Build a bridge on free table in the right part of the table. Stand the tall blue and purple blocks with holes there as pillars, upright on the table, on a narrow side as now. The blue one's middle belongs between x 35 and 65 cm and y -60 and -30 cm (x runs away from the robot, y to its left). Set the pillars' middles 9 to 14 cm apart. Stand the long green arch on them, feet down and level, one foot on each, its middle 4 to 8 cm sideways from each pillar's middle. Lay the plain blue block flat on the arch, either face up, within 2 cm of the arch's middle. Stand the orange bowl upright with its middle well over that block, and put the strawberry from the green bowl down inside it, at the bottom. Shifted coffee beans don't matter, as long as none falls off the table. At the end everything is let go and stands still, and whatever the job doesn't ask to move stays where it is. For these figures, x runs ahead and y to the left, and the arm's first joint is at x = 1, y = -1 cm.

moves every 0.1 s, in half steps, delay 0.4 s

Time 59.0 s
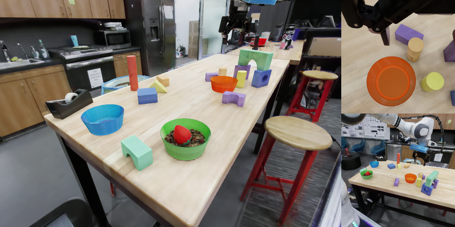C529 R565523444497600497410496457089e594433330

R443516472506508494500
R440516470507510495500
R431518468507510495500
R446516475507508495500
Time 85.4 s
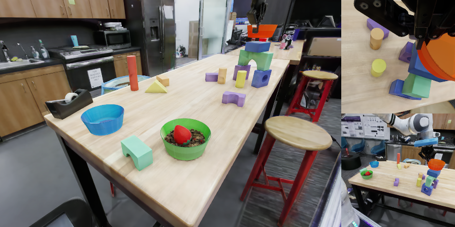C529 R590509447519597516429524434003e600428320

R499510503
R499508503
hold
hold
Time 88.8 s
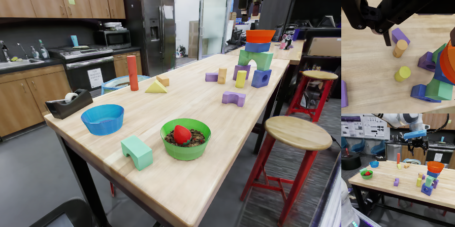C529 R575499432514598516430521432087e603425308

R464518419496496501500
R464520417496496501500
R463522416494494502500
R456526407494492502500
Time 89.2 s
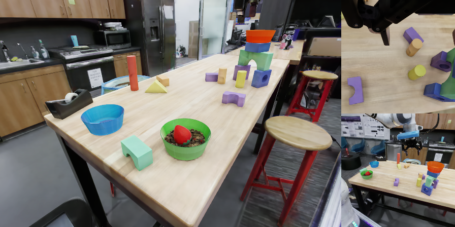C529 R569500423513598515432520429089e605424302

R467522425496494501500
R466524423496494501500
R463526420496494501500
R456530414497494503500
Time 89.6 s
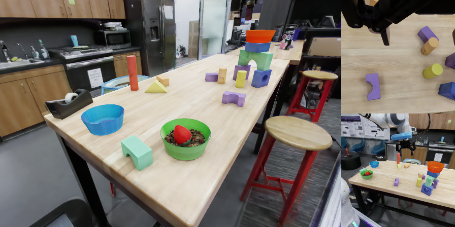C529 R562503413511599513435517426089e607424297

R466526429
R463526428499494503500
R463530426499494503500
R456534418499492503500
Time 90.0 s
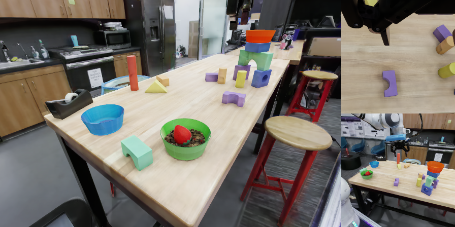C529 R556506404509599511438514423089e608424293

R465528434
R465530432499494503500
R463532428499494503500
R458536419497494503500
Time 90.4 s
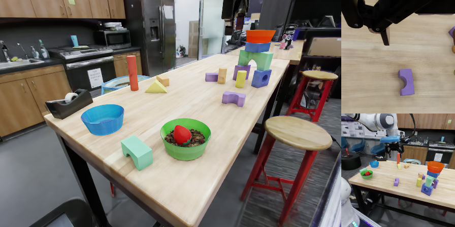C529 R549509394508599509441512420089e610424289

R468530435
R467532433499494503500
R464534430499494503500
R459538421499492503500
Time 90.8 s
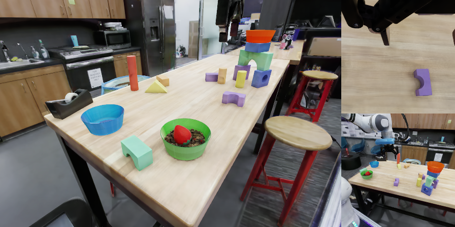C529 R543513385506600508444510418089e611424287

R468532435
R470532434501494502500
R467536431499494503500
R461540423497494503500
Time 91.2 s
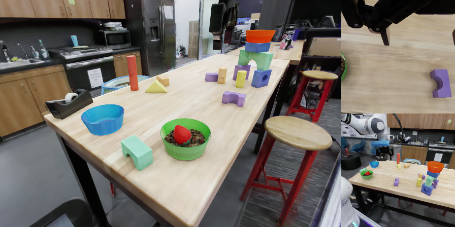C529 R536517376504600506447507416089e612425285

R471534438
R471536436498494501500
R467538433498494501500
R460544425499492503500
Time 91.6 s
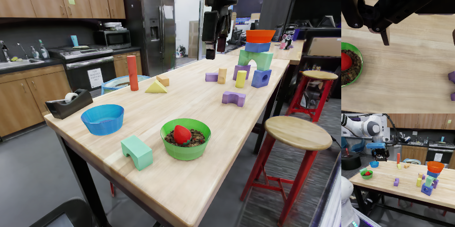C529 R530522367503600504450505413089e613425284

R468538439
R468542439498496501500
R465546438498496501500
R458554430496494499500
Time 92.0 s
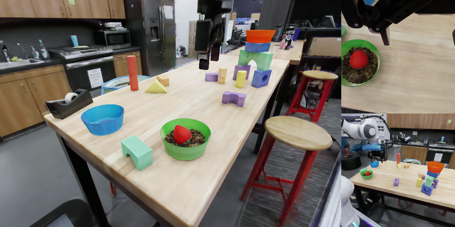C529 R524526359502600503453503412089e613425284

R467546444
R466550442
R467550444497498499500
R466550442
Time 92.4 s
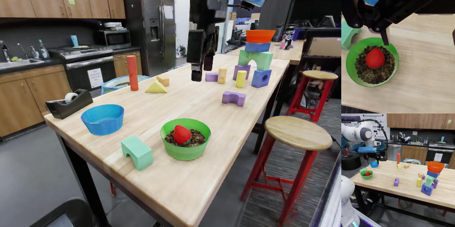C529 R519530350500600502457502410089e612425284

R470548445
R479538461
R484536467499500498500
R489534474
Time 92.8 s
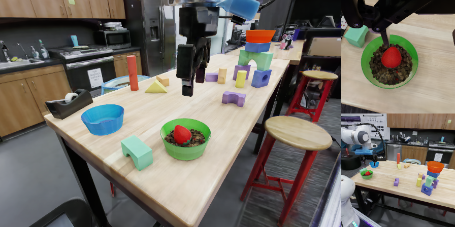C529 R513536342500600500459500409089e609424286

R490534474
R491532476
R493530475
R494528477
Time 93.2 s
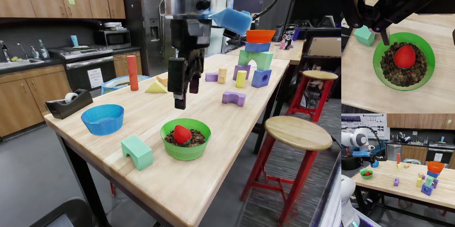C529 R509540337500600500459500409089e607424288

R494528479
R496528478
R498524482
R500520483
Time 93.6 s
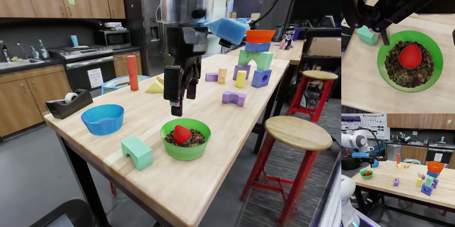C529 R508543335500600500459500409089e605424289

R502516487
R502512489
R502512489
R502512489
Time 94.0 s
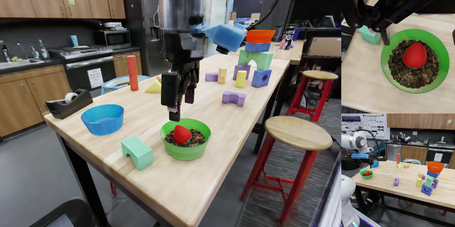C529 R507545333500600500459500409089e603424290

R503510490
R504508492
R503504497
hold
hold
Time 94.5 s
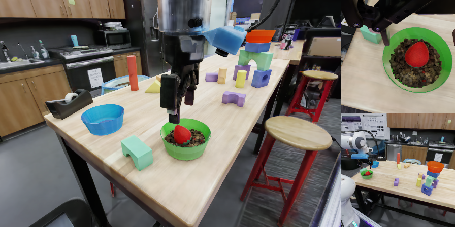C529 R506546332500600500459500409089e603424290

hold
hold
hold
hold
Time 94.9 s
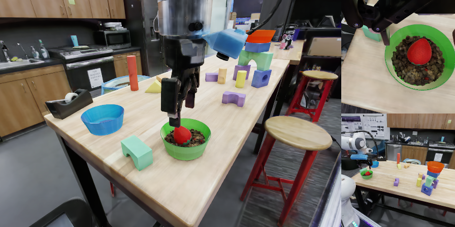C529 R507547331500600500459500409089e603424290

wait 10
R500516506501498502484
R500532511501498502484
R500558513500498500475
R500580513497500499486
R500582511497500499488
R499576509
R498552507
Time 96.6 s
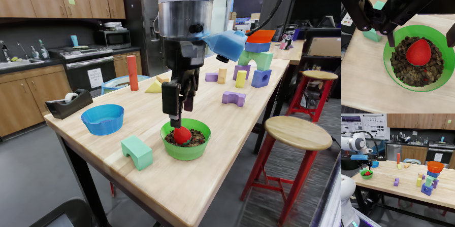C529 R507548332499600501460500409074e602424291

R498530505
R498514505
R498506505
R499504504
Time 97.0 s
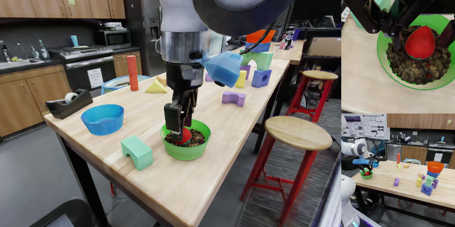C529 R507558333499600500460500408061e597424295

R499504503
R498504501499500498460
R497502499499500498460
R497500499500500500460
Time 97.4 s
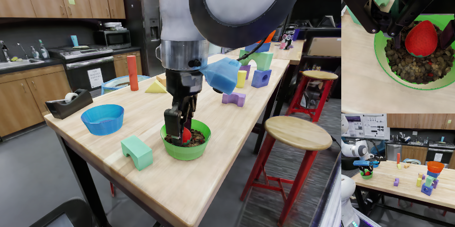C529 R507560333500600500460500408061e594425297

R497498499500500500460
R498500501500500500460
R500500500500500500460
R500500500500500500460
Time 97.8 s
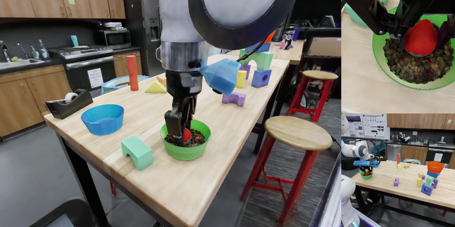C529 R507561333500600500460500408046e594425297

hold
hold
hold
hold
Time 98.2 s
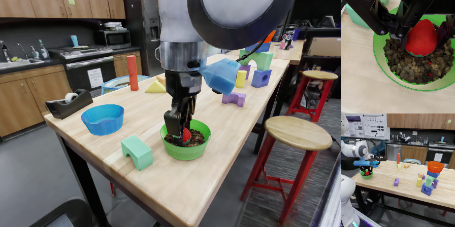C529 R506561333500600500460500408045e594425297

R502476499
R502454499
R519422517
R536394534499502498490
R560380559498506501490
R576376575498508501490
R587382583496512501490
R590390584494514502490
R590398584495518504490
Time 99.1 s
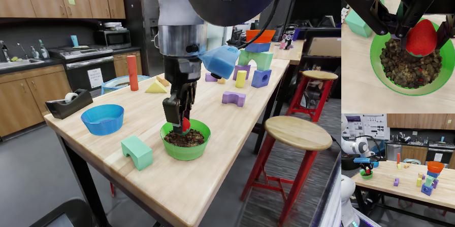C529 R507553337501600501459501409045e598424294

R589406587495522504490
R580420575496520501490
R572432565496516501490
R563440558496514499490
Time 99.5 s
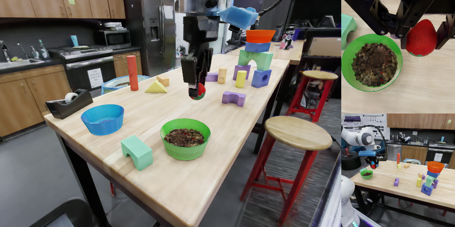C529 R518536352501600502451502413045e608424288

R545456537496508499490
R545458537496508499490
R547456541496510501490
R554452551496512501490
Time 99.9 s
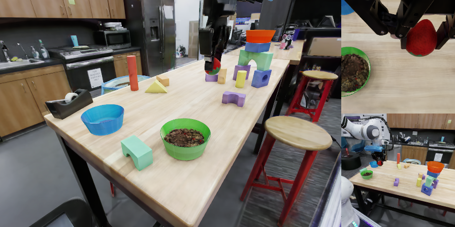C529 R530525366500600501440501420045e612425285

R544460539496508501490
R545460541496508501490
R546460545496510499490
R551456554496512499490
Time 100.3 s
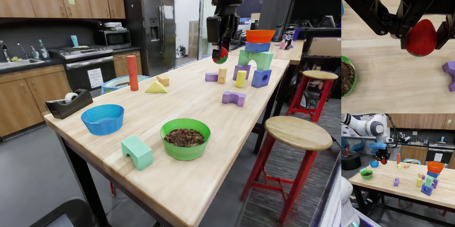C529 R536520374500600501434501425045e612425285

R541464543496508499490
R542466546494510500490
R544468550494510500490
R549464559494512500490
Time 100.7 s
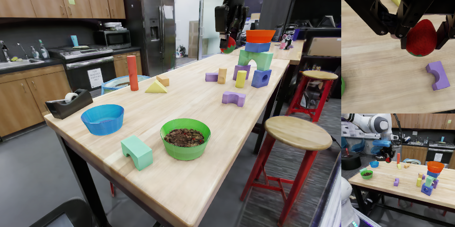C529 R543514382500600502428501431045e613425286

R539470548494508500490
R539470550494508500490
R541470553494510500490
R547466560494512500490
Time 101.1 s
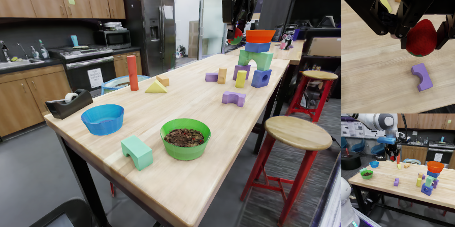C529 R550509391500600502423501437045e612424287

R539472548494508500490
R540472552496508499490
R541472555496510499490
R548470561494512500490
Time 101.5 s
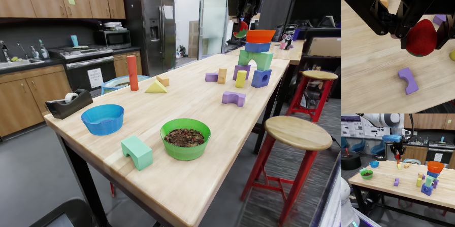C529 R557505400500600502418501443045e610424291

R539474548494508502490
R541476553494510502490
R539476556494510502490
R547472564494512502490
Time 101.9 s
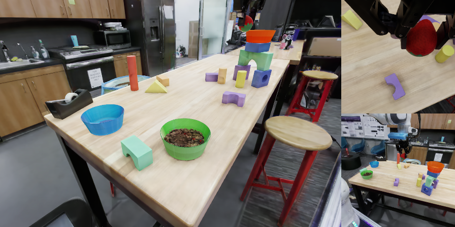C529 R564501409500600502414501450045e608424296

R535476551494508502490
R537480555494510502490
R536480557494510502490
R543480565495512504490
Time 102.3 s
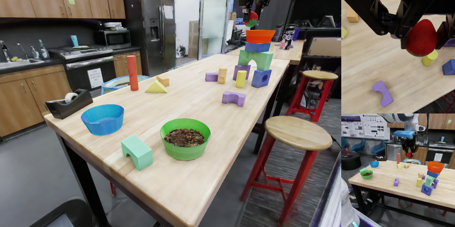C529 R571498418501600502410502457045e606424301

R532482552493510505490
R533486556493510505490
R531488561494510506490
R535490568495512508490
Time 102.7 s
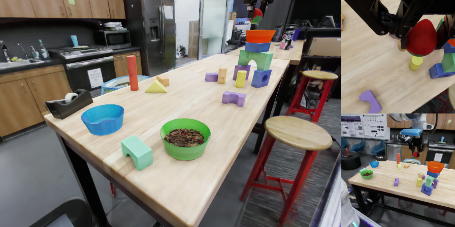C529 R579496427502600503407503464045e604425308

R524492555495508508490
R527500556495506508490
R526508561495504508490
R533512567495504508490
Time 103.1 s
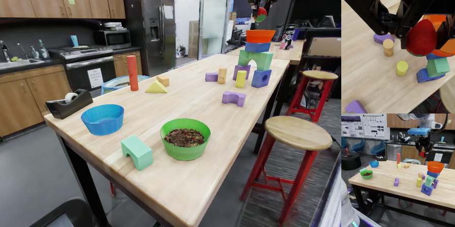C529 R587495436504600502404504471045e603426315

R523510553495502508490
R520526548496500508490
R511538543497498510490
R507542538497496510490
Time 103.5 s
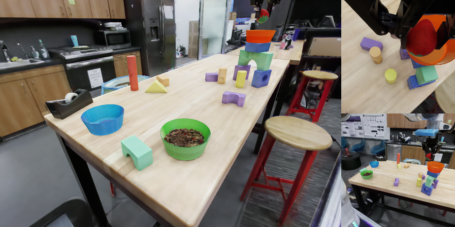C529 R593496445504600502403504477045e601429324

R505538537499496509490
R499532528501496508490
R492526520503496509490
R488520513503494509490
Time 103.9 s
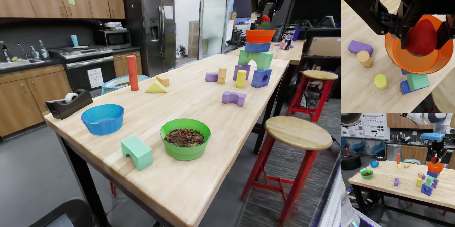C529 R599502452504600500402504480045e600432332

R486516507502494510490
R486514503502494510490
R487514500502494510490
R487514500503494509490
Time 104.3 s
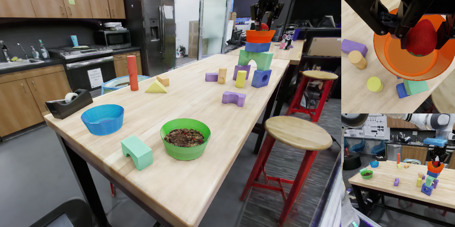C529 R601509455504600499402504481045e599435336

R487514500503496509490
R487510498502496510490
R486506497502496510490
R487500498502496510490
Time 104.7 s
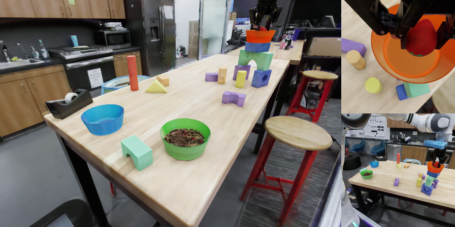C529 R601512456504600499402504481045e599435337

R487496498502496510490
R487494498502496510490
R487494498503496509490
R489494498503496508490
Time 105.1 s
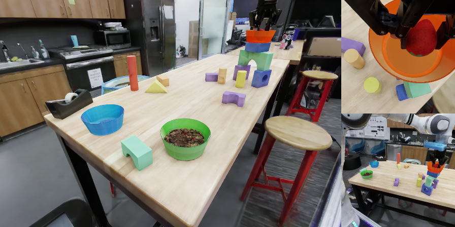C529 R601514456504600499402504481045e599436337

R492496496502496506490
R494496494
R495496493
R497496492
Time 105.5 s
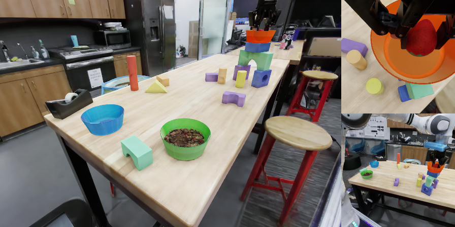C529 R601514457502600499402501480045e599436337

R497496492
R499498496
hold
hold
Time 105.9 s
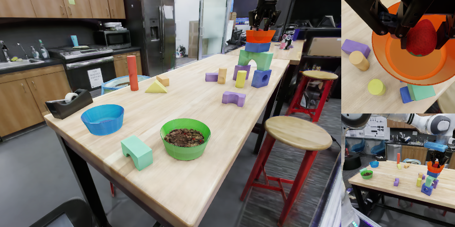C529 R600514457500600500402500479045e599435337

hold
hold
hold
hold
